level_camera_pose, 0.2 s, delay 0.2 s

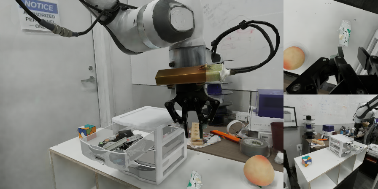R 127 194 479, 7 100 -3, -93 8 36, 32. Camera 357, -1 18 98, 100 5 0
R532548370507600497407508536032

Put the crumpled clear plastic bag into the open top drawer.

R533554373500600499407500536032
